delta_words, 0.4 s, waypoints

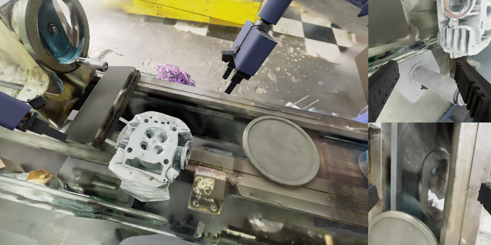R 151 368 357, -31 91 -28, 11 32 94, 82. L -248 353 165, 66 74 -13, 67 -66 -35, 44. Base. Head -6 60. Camera 491, 6 86 50, 100 -7 0

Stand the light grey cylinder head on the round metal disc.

R left 19 down 1 near 56 tipnear 14 cw 16 tipleft 10 open 1 L right 31 up 11 away 5 tipaway 2 ccw 2 tipright 5 open 13 B500500500
